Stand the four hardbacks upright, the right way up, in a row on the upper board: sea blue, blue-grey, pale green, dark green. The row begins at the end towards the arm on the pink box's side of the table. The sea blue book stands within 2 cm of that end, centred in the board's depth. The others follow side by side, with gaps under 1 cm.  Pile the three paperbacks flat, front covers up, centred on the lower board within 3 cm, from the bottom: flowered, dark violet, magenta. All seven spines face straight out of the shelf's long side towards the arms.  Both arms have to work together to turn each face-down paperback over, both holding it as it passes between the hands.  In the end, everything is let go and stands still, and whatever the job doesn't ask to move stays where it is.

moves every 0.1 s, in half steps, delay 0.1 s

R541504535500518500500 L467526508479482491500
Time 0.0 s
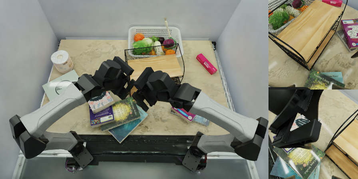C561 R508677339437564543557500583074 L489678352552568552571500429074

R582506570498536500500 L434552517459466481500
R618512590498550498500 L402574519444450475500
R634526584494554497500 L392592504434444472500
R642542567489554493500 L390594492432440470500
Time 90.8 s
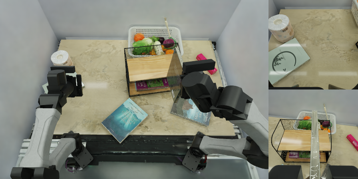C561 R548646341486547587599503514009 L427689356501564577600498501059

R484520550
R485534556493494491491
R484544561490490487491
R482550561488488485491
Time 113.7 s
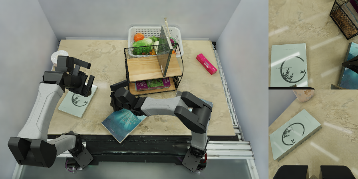C561 R469718350434555552575536556000 L438691353522586547593496463068

R643454528526520464500 L500582516493490505500
R654454539522524467500 L507568507490494503500
R664454550518528469500 L508554497488496502500
R666454551515530472500 L505534491490498501500
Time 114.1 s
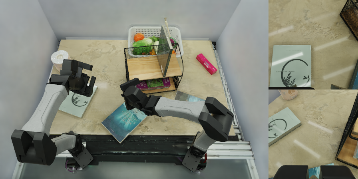C561 R491710352450561561584517552000 L437700357518586549595499468068

R665456547511530474500 L505524491492498499500
R663460542507530479500 L505524491492498499500
R660464538504528481500 L505524489492498499500
R651466531502528486500 L505524489492498501500
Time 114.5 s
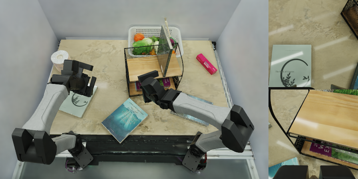C561 R518703359469565569593505538000 L437700357517586548595499468068

R642468526500526488500 L505522489492498501500
R633470517499522492500 L505518491494500501500
R627470514495520495500 L503510496
R624462508496520499500 L502504498
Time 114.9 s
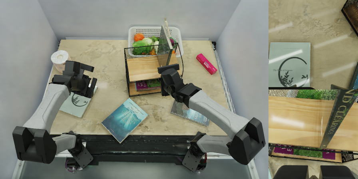C561 R542697364486567573598499520000 L437703356517587546595498469068

R622452509498518500500
R620430511505516505500
R619414515511514507500
R608410512515510506500
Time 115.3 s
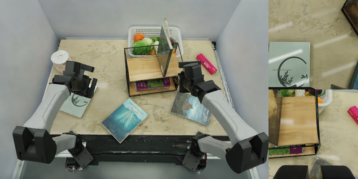C561 R566693365499571570600499503000 L437703356517587546595498469068

R598414508515506504500
R555438503510498503500
R518458502510492501500
R494474501508490499500
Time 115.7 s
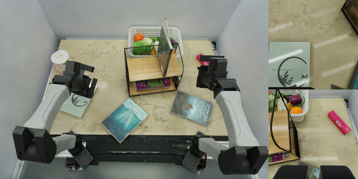C561 R582684366503568573600502494000 L437703356517587546595498469068

R496478501506494499500
R500478500506496499500
R500478500506496499500
R500478500506498499500
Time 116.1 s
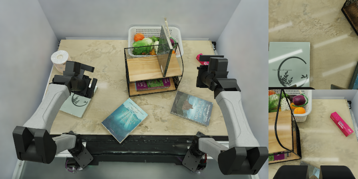C561 R581683366500568573600502498000 L437703356517587546595498469068

R502484502
R502492500
hold
hold
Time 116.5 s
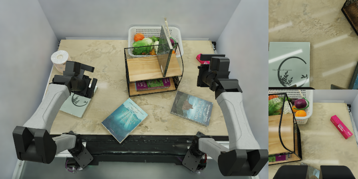C561 R581681366500566575600502499000 L437703356517587546595498469068

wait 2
R449508498499494506500 L460518517479516493500
R397516497496488513500 L420536534458532485500
R360522492494486517500 L389546550458542469500
R354528490490490519500 L390534566480550452500
R364532489490494517500 L393528566502546439500
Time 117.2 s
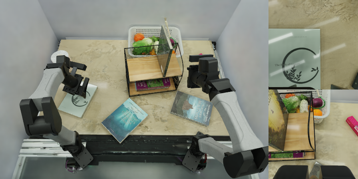C561 R564681365487567574599507511000 L423713357527595516592480467068

R371532488490496517500 L395530566520538435500
R377528485492498517500 L412526556531528444500
R381526483490498517500 L426520550536518453500
R383526481490498515500 L459502542533512472500
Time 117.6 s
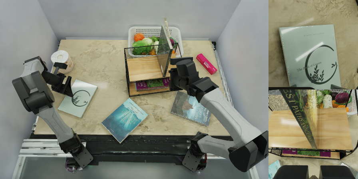C561 R542685362474568569597516520000 L406721362557581508576451458068

R382522479492498515500 L478492535528508484500
R378518477492496517500 L489484526519506494500
R376520475490496517500 L493482521514502496500
R367524473488494520500 L490486517510500497500
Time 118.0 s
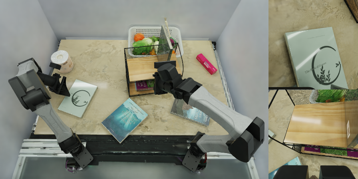C561 R522688357464568564593524527000 L404723365565575513569448450068

R359526468488494520500 L490488515508498497500
R352530464486492520500 L494492513
R350532463485492522500 L495496505
R355536466485492522500 L496498501
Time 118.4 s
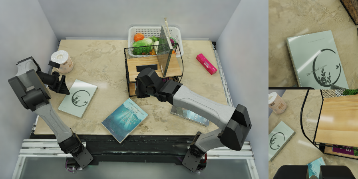C561 R496691352450566557587536534000 L403721368566574515569449448068

R357540466483490522500 L496498501
R361544469480490521500
R363548471480488521500
R368552476480488521500
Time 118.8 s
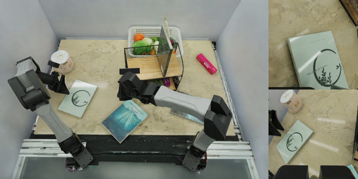C561 R474695350440562551580548536000 L403721368566574516569449448068

R370556480480488521500
R370564492481486523500
R369572501481486525500
R377584514481484525500
